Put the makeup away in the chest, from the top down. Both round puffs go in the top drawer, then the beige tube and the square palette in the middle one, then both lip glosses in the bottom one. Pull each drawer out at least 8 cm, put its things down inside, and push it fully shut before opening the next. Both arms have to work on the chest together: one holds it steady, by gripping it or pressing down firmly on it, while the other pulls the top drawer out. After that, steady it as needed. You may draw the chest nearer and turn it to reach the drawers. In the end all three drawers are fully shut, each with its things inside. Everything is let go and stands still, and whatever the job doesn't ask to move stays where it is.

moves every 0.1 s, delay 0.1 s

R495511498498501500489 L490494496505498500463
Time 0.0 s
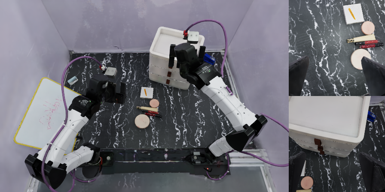C560 R547657394514537592599494487090 L467688364531561573595487471087

R490521496497501501489 L481488492510496499463
R484534494494502501491 L471482489515494499473
R480541493493503502500 L465475490519493500500
R480539494494505503500 L465474495520492501500
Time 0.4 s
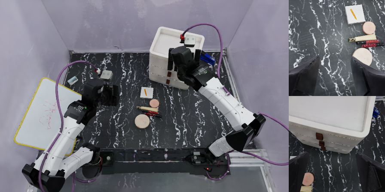C560 R543665392513543590599494489080 L461684359529553580596488474055

R482541494494506503500 L467473500518493502500
R483541493495506502500 L467472503516493503500
R483541493495507502500 L466468504515494504500
R489529495497506502500 L478475505511497503500
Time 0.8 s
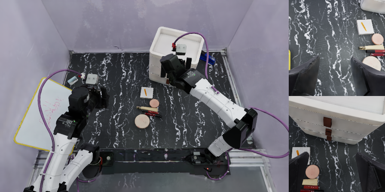C560 R536680389514551585599494487080 L447677358517540590599493484055

R488528496497506502500 L480468506510499504500
R489530495497506502500 L481460508510500504500
R485537494496506502500 L474451510511498505500
R488531495496506501500 L482461508508500504500
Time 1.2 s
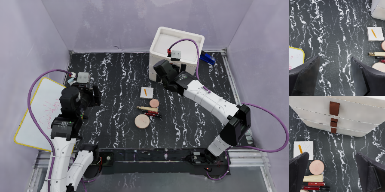C560 R531689387515556582599496485080 L439668360510533594600497491055

R488532495496506501500 L494477504504503504500
R487532495497506502500 L503490501502505502500
R484536493496506502500 L504493500501504502500
R488530494497505501500 L503492500502503501500
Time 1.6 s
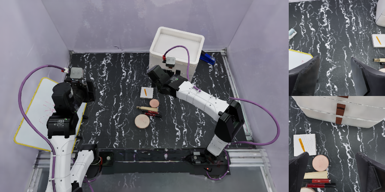C560 R526700385516561578598496482080 L438666360511533594599499489055

R487531495496505501500 L502491500502503501500
R487533494496505502500 L502491501503502501500
R484536493495504502500 L501493501
R486532493496503502500 L499497501
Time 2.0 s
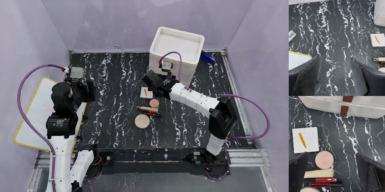C560 R523708384518564575598496479080 L439665360512532594599500487055

R487528493496503502500 L499498501
R488522495497503503500 L500498501
R488520496498503503500 L499498501
R488518496498502502500 L499498501
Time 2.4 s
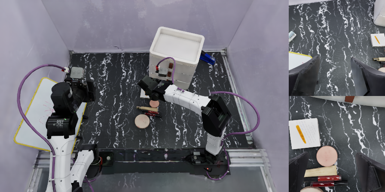C560 R520716382519568571597496477080 L439665360513532594599500486055

R489515497499502502500 L499498501
R490511498 L499498501
R491509499500502502500
R492508499500501502500
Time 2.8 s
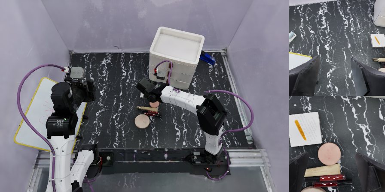C560 R518721381520569569597496476080 L439664360513531594599500487055

R492508499499501502500
R491508499
R492506500
R493504500
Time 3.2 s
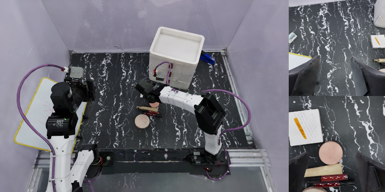C560 R517723381520571568597496476080 L439664361512531594599500487055

R494500501
R495498501
R495498501
R495498501
R495498501
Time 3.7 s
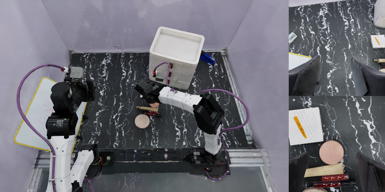C560 R516724380519571568597496476080 L439664361512531594599500487055

R497498502
R498498502
R499497503
R499496503
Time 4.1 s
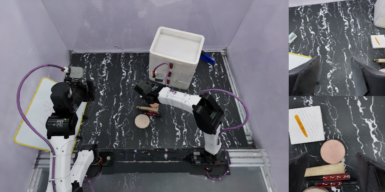C560 R516724380519571568597497476080 L439664361512531594599500487055

R499496503
R499497502
R500499501
hold
hold
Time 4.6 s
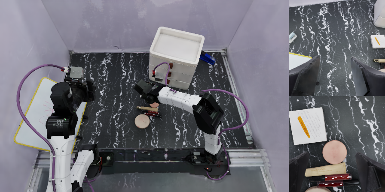C560 R515723381519570568597498476080 L439664361512531594599500487055

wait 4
R500510498
R499521496
R499531496
R502536494
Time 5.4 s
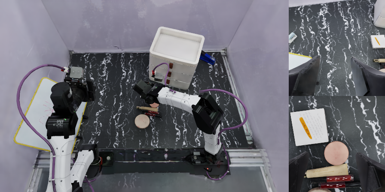C560 R514726381518570570597499476080 L439664361512531594599500487055

R504534495
R504523497
R503518498
R503516497
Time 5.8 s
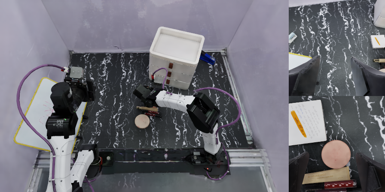C560 R514733381518570569597499476080 L439664361512531594599500487055

R505518496
R506520495
R506519495
R506518495
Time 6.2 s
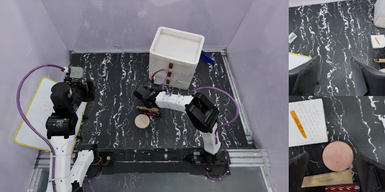C560 R514736381518570569597499476080 L439664361512531594599500487055

R506518495
R506515495
R506512495
R506509495
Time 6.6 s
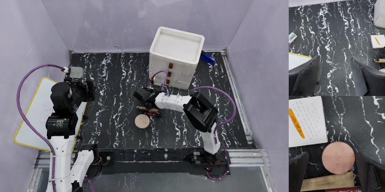C560 R514738381518569570597499476080 L439664361512531594599500487055

R507508494
R507509494
R507507495
R504503497
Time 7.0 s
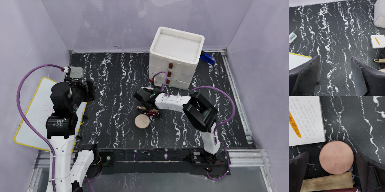C560 R515740380519570569597497476080 L439664361512531594599500487055

hold
hold
hold
hold
R500499500500500501460
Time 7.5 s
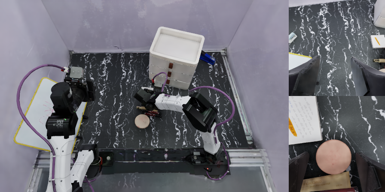C560 R515740380519570569597497476074 L439664361512531594599500487055

R500499500500500501460
R499499500500500501470
R499498500500500501486
R499498501500500501486
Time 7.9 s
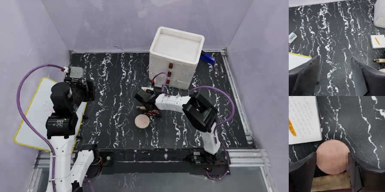C560 R516741379519570569597497476053 L439664361512531594599500487055

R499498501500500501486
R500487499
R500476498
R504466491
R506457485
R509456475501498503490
